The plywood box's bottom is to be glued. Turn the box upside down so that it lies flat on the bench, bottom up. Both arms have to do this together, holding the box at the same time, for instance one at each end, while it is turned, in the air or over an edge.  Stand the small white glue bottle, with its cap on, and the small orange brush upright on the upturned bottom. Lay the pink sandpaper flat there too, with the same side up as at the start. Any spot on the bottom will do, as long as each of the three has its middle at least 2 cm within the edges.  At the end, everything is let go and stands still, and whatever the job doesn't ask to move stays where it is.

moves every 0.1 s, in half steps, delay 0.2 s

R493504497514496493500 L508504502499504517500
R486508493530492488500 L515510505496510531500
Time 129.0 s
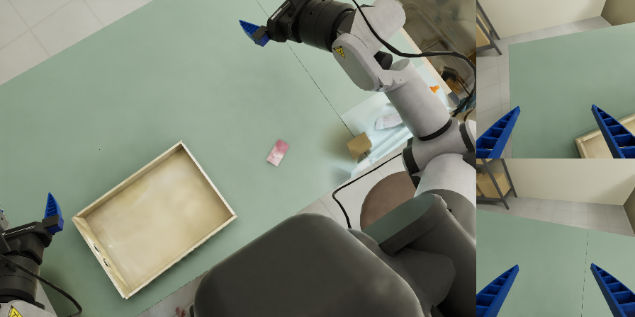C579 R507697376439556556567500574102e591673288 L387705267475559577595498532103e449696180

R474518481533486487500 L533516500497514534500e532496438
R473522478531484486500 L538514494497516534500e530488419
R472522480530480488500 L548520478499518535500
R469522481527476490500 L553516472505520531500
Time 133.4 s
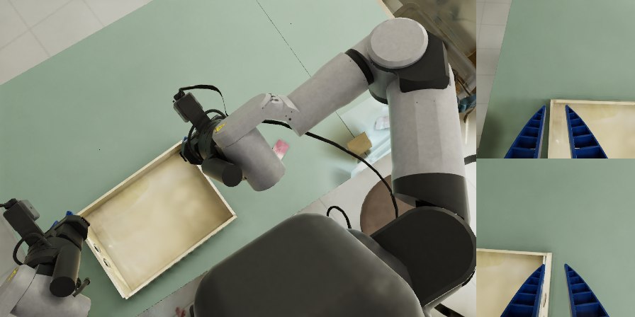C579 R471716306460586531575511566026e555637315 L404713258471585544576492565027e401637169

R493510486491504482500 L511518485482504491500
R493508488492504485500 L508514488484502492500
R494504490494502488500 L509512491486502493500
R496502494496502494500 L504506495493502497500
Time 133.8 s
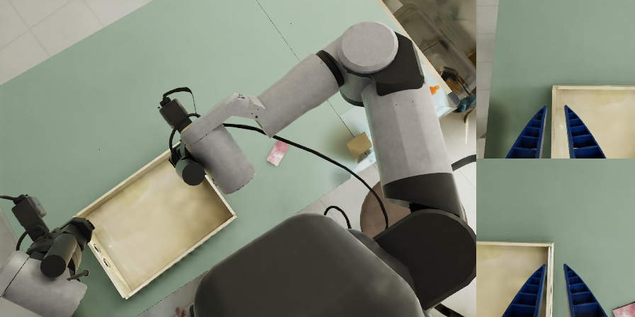C579 R470718301473593526577504564025e544637314 L407717255477592532577497563025e400639173

R495504496494502493500 L503506499491502496500
R499510497492502489500 L502510496488502492500
R496510498490504489500 L502512501486502491500
R498510499490504489500 L501512498486504491500
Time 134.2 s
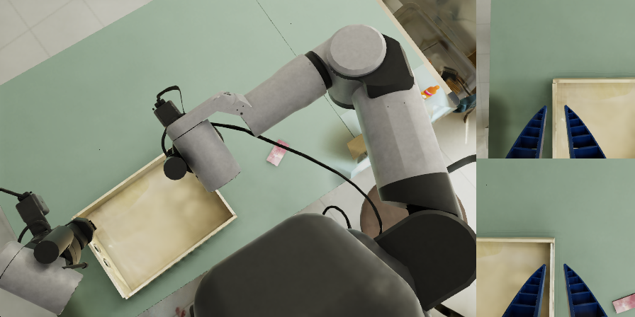C579 R469719300480595522578502563025e540637313 L408719254481595525578499562025e400640176

R496508498491504491500 L503510499488504492500
R497504501495502496500 L500506500493500497500
hold
hold
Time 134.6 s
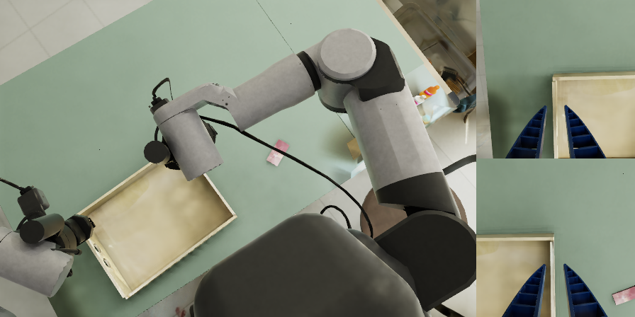C579 R469721299487598517579500561025e537638312 L408721253487598517580500561025e400642180

hold
hold
R497514501 L497514501
R494530504 L494530504
R492554507500500500495 L491552505500500500495
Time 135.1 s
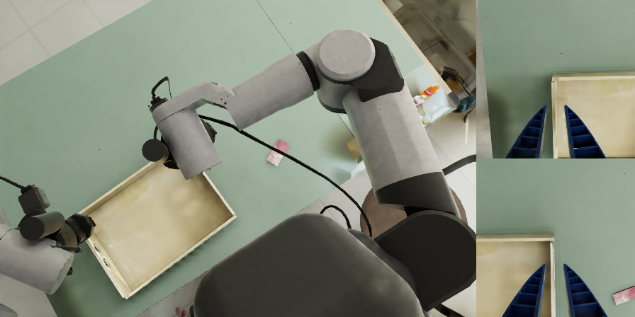C579 R469721300487598516580500561025e536638311 L408721254487598516579500561025e400643181

R491568509500500500495 L489566508500500500495
R495562506499502497495 L491560505499500497495
R496548503 L494546504
R496526503500500500481 L497524501500500500480
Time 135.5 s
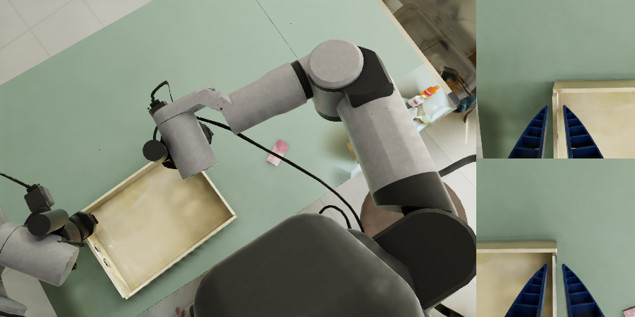C579 R466731301487598516579500561020e535643310 L406731255487598517579500561021e401648182

R502512501500500500482 L501508498500502500481
R502502501500500500493 L501502498500502500492
R502502501500500500495 L500502500500500500494
R502502501500500500495 L500502500500500500494
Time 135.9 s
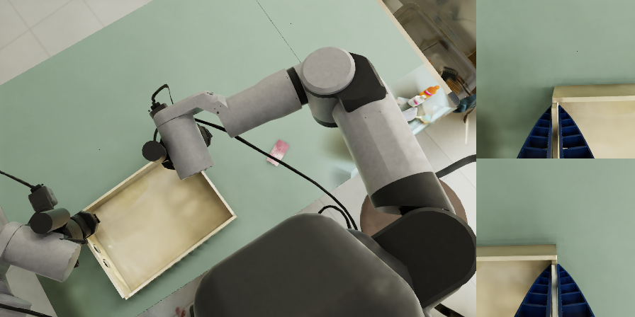C579 R466735302488598516580500560006e534646308 L405735256487598516580500561007e402651183

R502502501500500500495 L501500498500500500494
R502484501505500504495 L500482500505500504494
R502466501510500507495 L500464500510500507494
R499440530520500514495 L495440533520502514494
R495422562530502521495 L492422565529502523494
R495416575533502524495 L491418580533502524494
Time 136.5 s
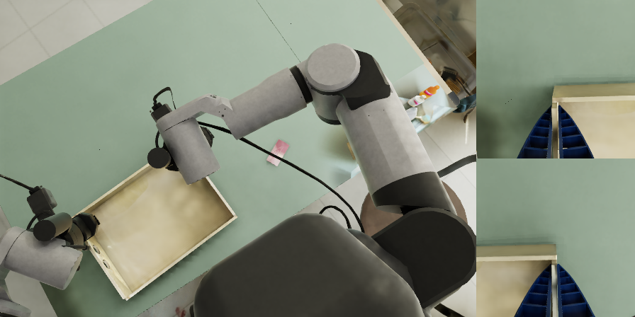C579 R466731302484596521580500560006e536644310 L405731256484596521580500560007e401649181

R497422572531502523495 L492422578531504523494
R498428570531502523495 L493430576533504524494
R499434568534502523495 L494434574533502524494
R500442564532502522495 L495442571531502523494
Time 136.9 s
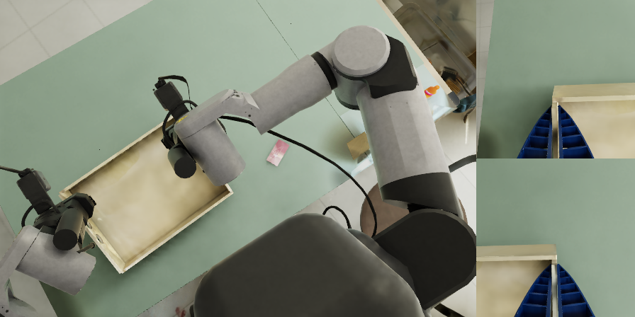C579 R465718315471587539581500559006e543639313 L404718269471587540580500559007e401648182

R501448563532502522495 L496446569529502523494
R502454561530502521495 L498452565530502521494
R502458556528502520495 L498458561528502520494
R503462555528502520495 L498462561530504521494
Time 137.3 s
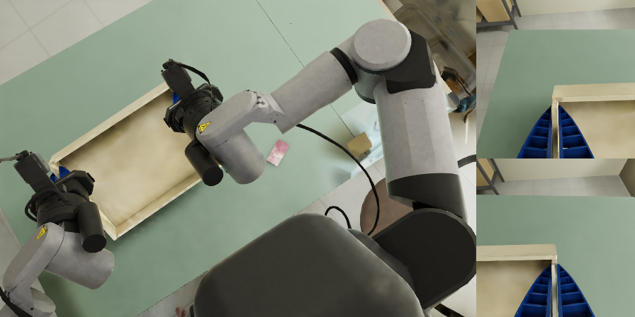C579 R464704330457567561581500558006e551637315 L402704286457567560581500558007e402653187

R502466556530502521495 L498464561530502521494
R503470555530504521495 L499468559532502522494
R503474555530504521495 L499472559533502520494
R503482555533502520495 L499480559532502522494
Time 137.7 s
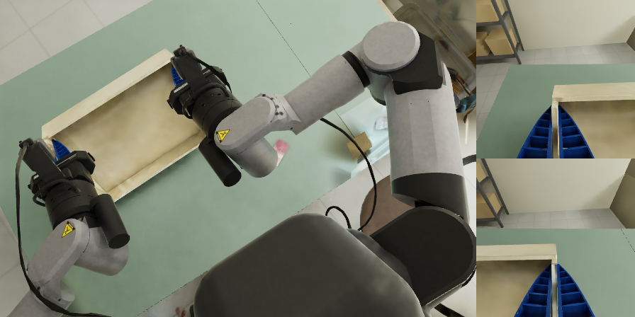C579 R464695342449544573582500557006e556640315 L401696299449544573582500557007e405660191

R501488554533502520495 L498484556532502522494
R502498547531502519495 L498496552530502521494
R502502543528504520495 L498500546528502520494
R502506528516502512495 L500504529516500512494
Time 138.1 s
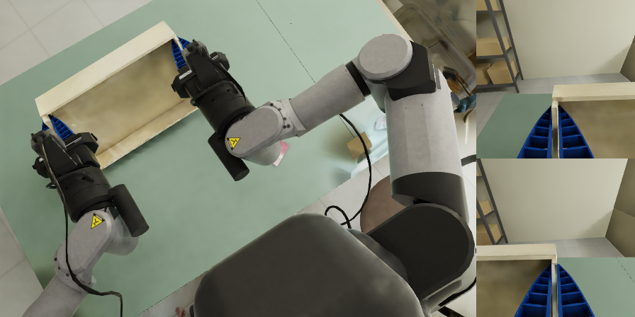C579 R463690353445517582583500556006e558646313 L400691311445517582583500556007e411670195

R500508522515502510495 L499504521515500510494
R500502524521502512495 L497500525521500512494e533532515
R501508521517502510495 L498508523516500512495e533530518
R501506516512502508495 L499504517511500510495
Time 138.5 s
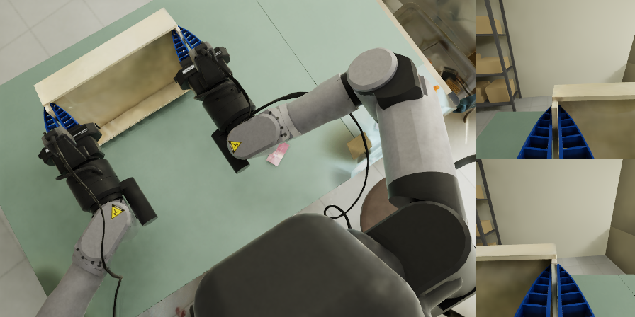C579 R463691359444499583583500556006e557653311 L400691317445499583583499555007e417676199

R500502513512502508495 L496498514512500508495
R501502512514502509495 L498500513514500509495
R501504512512502508495 L498502513512500508495
R501504512512502508495 L499500511512500508495
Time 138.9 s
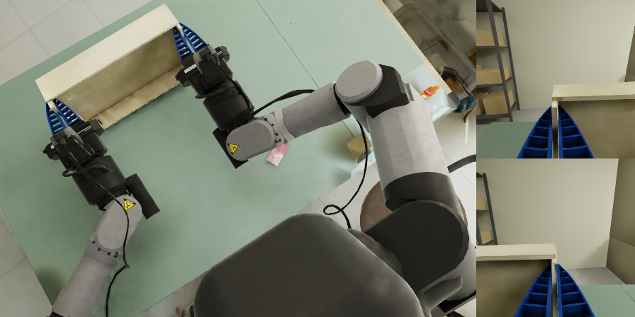C579 R463692362445489583583500555006e554658308 L400692320445489583584500555007e422680201

R501500512512502508495 L499498511512500508495
R501502512510502507495 L499500511510500507495
R503500508506502505495 L501496507506500505495
R503496504 L500494504
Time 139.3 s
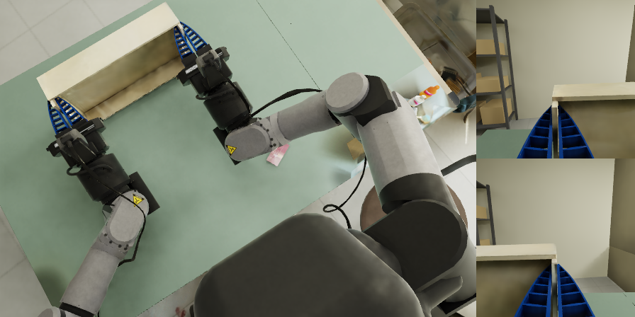C579 R463694364446479582584500555006e551663305 L399694322447478582584499554007e425682206

R501494503 L499494502
R501494503 L499494502
R501494503 L499494502
R501494503 L499494502
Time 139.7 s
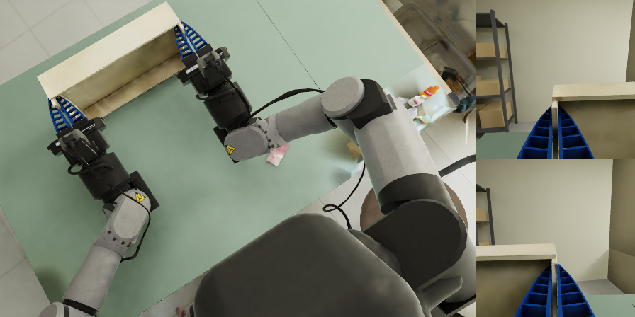C579 R463694364447477581584500555006e550665304 L400694323447476582584500554007e426682207

R499496502 L500494500
L500496500
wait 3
R512506484500500500508 L510506485500500500508
R522514468 L520514467
R530522450 L530520450
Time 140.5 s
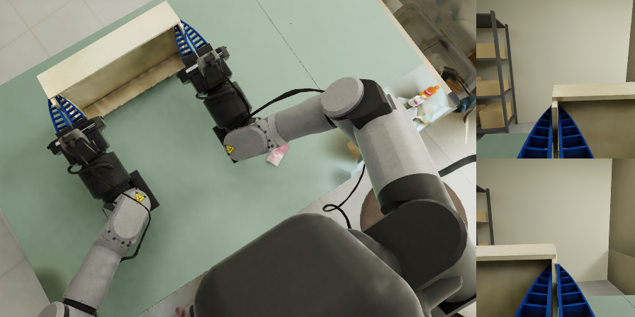C579 R464693364448476582584500554007e550665304 L400693322447476581584500554007e426682207

R537522440 L537520440
R541526437 L539526437
R541532437 L538532438
R539542437494498495500 L538540438493500497500
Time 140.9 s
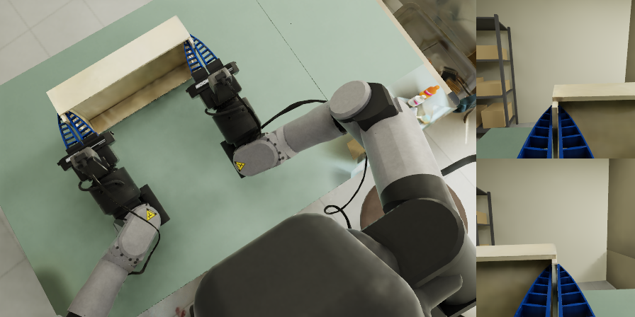C579 R469694356448474582584501554007e554667303 L405694314447474581584499555007e426684201

R539546437492498494500 L537544440491500496500e520520443
R537552440489498490500 L536550442487500494500e521518441
R536554442485498489500e548526474 L534554443486500491500
R535558444484498488500e551528471 L533556445485502490500
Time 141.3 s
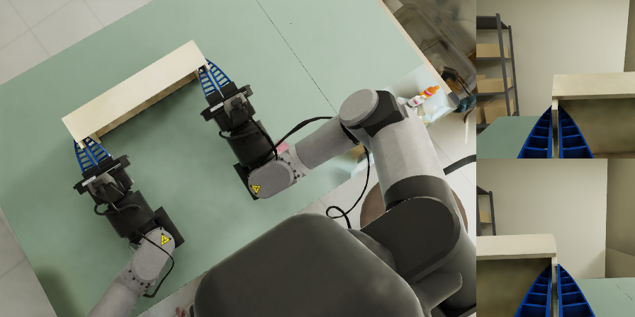C579 R477699343448476582584501554007e560671300 L414699301447477581584500555007e429687190

R536562446481500489500 L534560447483502490500
R532566451481500489500 L531566453481500489500
R530566455482498487500 L528568456479500488500
R526570459480498486500e536520471 L526572459479500488500
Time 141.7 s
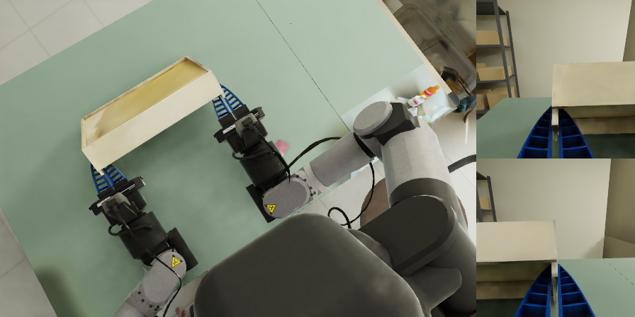C579 R484709333446488584584501554007e568676295 L420708291446488583584499555007e431689181

R524572463480498486500e536522466 L522574462479500488500e524506463
R524576467476500484500 L523578466478502485500e523506465
R520572472476500484500 L519576469476502484500
R513544482485500490500 L511548481483500490500
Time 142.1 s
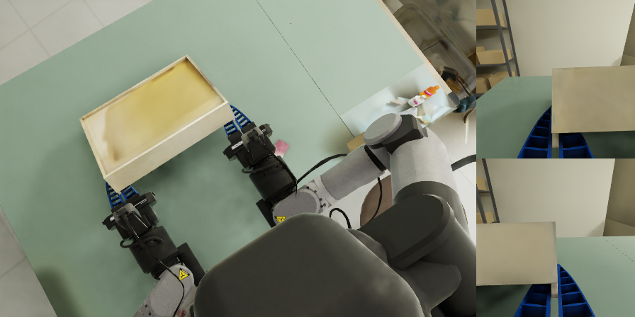C579 R489722326445504584584500555007e573679291 L425721284445503584584500555007e434690175

R509540486485500489500 L509540486485500490500
R509546486484500488500 L508544488483500490500
R509544486483500490500 L508544488483500490500
R508534488486500491500 L507534490486502491500
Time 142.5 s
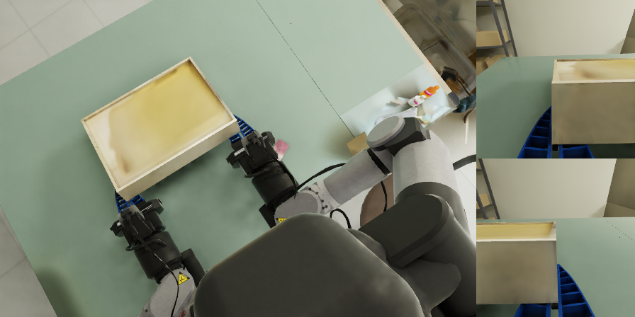C579 R490730323446516583584500554006e575679290 L427730281446516583584500555006e436690172

R504528491488498492500e512500494 L504528491488502492500
R503526493490498493500e512500494 L503526493490500493500
R505522494489500495500 L504522495492500494500e508502493
R505520494491500496500 L504520495494500495500
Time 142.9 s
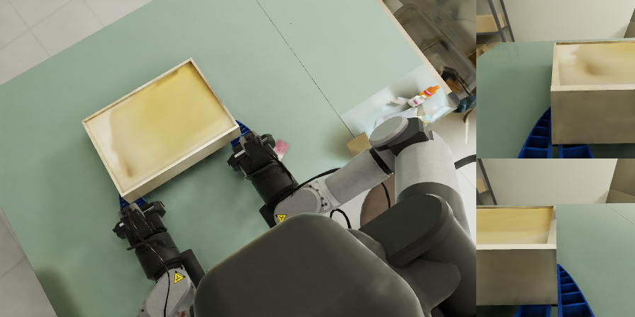C579 R491737321448527581584500554006e576679290 L427737280447527581584500555006e436690172

R503516493493500497500 L503518495494500495500
R503516493494500495500 L503518495493502497500
R503516495494498495500 L503518495493502497500
R503514495495498497500 L503516495495500497500
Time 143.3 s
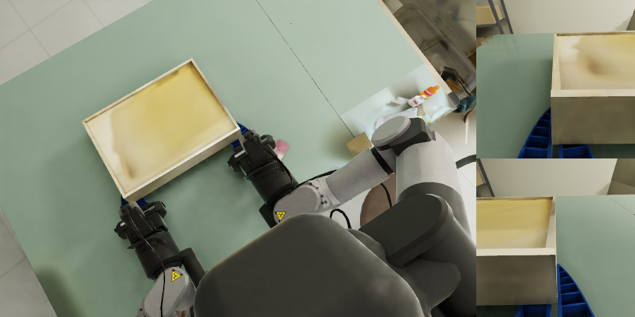C579 R492740321449533579584500554006e576679290 L428740279448533579584500555006e437690171

R502506496498500499514 L502508496496500498514
R503504495498500499513 L502506496498500499512
R501504494498500499508 L502504496500500500508
R499504493 L500504496
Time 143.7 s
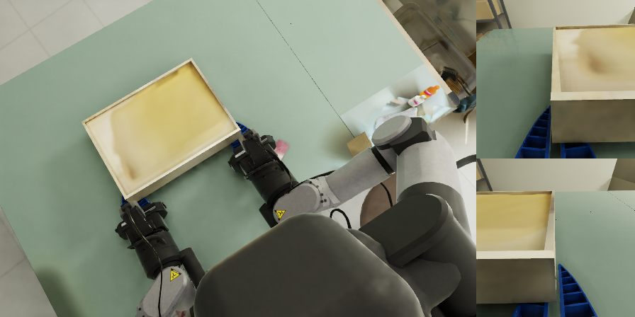C579 R492742321449535579584500554014e577679290 L428742279449536578584500555014e437690171

R499504493 L502504496
R499504493 L501504498
R500504496 L503502499
R499502497
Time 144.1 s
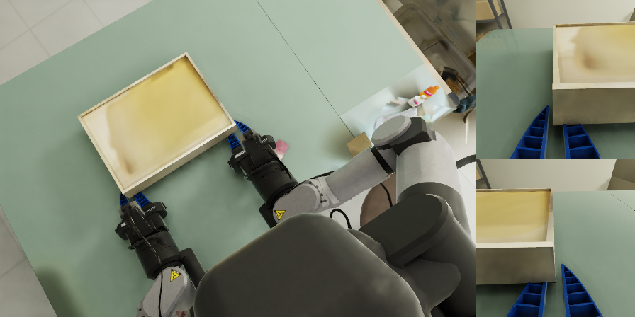C579 R493742321450535579584500554018e576679290 L428742279449535578584500555018e437690171

hold
hold
hold
hold
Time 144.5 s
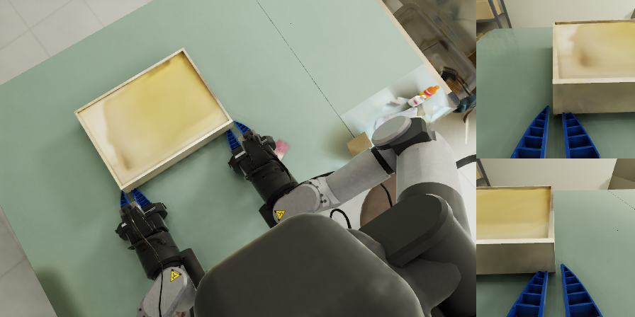C579 R492742320450536579584500554018e577679290 L428742278449536578584500555018e437690171

hold
hold
R507502490495498497500 L510500485494500495500
R512502479492498494500 L519500469486500491500
R525500465485500490500 L526502455482500487500
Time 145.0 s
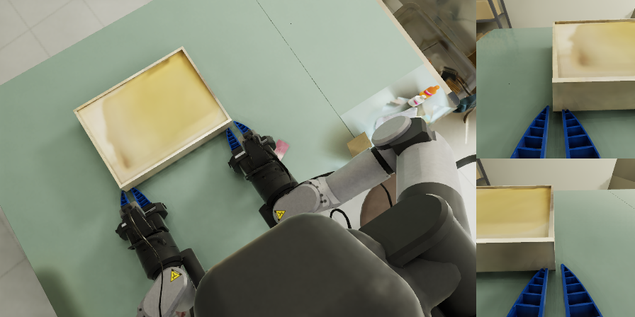C579 R492742320449536578584500554018e577679290 L429742278449536578584500555018e437690170

R533502454479502488500 L530502450478500485500
R535484455476502484500 L527474453473500483500
R530466459475500484500 L523446460472500480500
R523438471473498483500 L508432475475500482500
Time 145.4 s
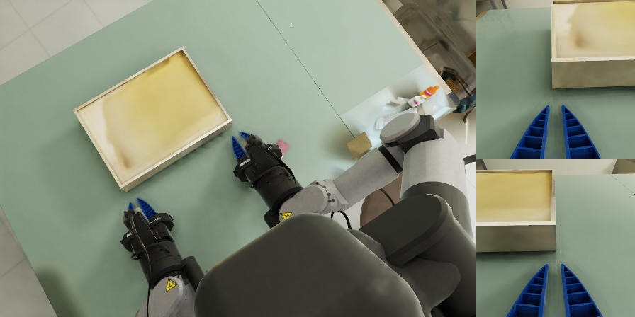C579 R498743312453550573584500554018e580676291 L434742269453552571584501554018e435687166

R520424481472494480500 L497434483479500483500e471486515
R522438495475488482515 L481454489482498487500e472486513
R530464501478482481515e533422538 L471476491485498489500
R538482505480480477521 L465486490485500490500
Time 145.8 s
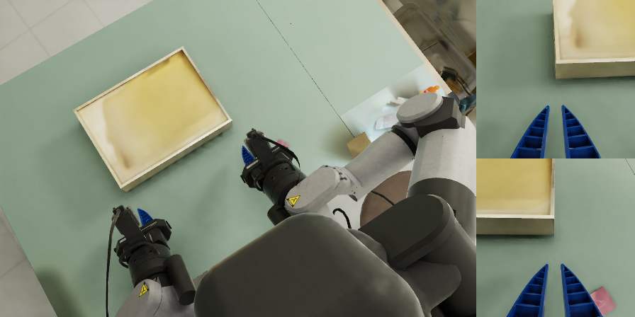C579 R504733305460571558582498558021e584666298 L437731263462570560584500554018e429684167

R537482506480480477514 L468486489485500490500
R538482509480480477520 L467484491485500490500
R537482511482480478513 L467484491484500492500
R537484511482480478519 L465484490486498493500
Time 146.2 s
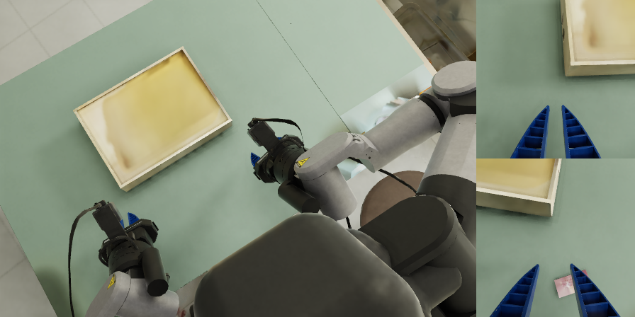C579 R512731303467586538571496570047e590650305 L432729260468580550584499554018e422679169

R534488512483482481513 L469486492486498491500
R520490514492490489508 L476490495491498496500
R517492510494492490513 L479490497493500497500
R521494503488490488512 L484494492491500496500
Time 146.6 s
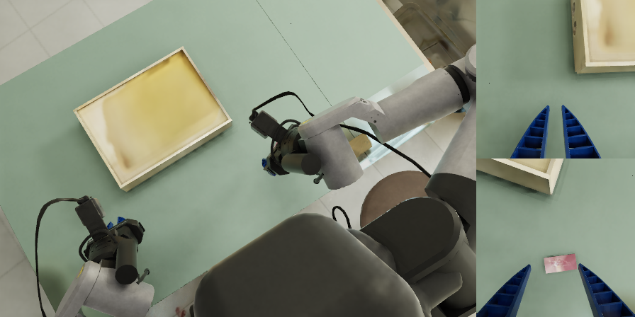C579 R519729302476595521560498580068e593637307 L427727258474587542584499554018e417675172

R517492510492492489507 L478492494493498497500
R513494510495494491500 L484494497495500497500e477474507
R511496505496496494500 L486496498496500498500e478474505
R510498507496498494506 L488496497495500497500
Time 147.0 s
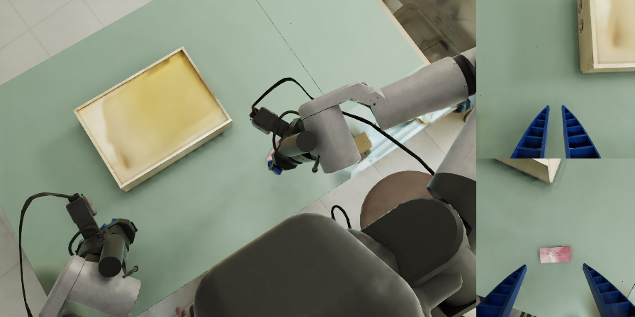C579 R523728302482597513554499584080e593632308 L424726257477590537584500554018e415673173

R511498505496496494506 L489496495493500497500
R508496506495496496500 L484492497495500497500
R509496504495496496500 L486494496495498497500
R506498507 L490496498
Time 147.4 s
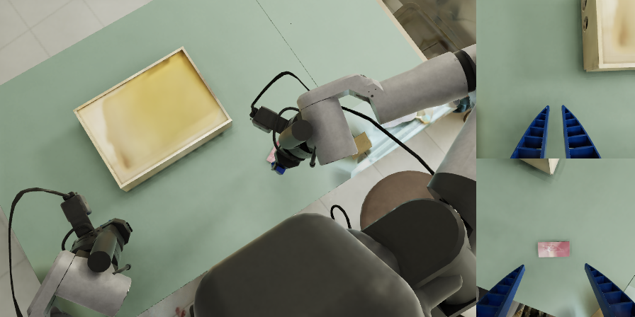C579 R525728302486599509551499586085e592631308 L423726256479592533584500554018e412669174

R502498505 L493498501e490484502
R503498504 L496498500e491486500
R501498503
R501500503
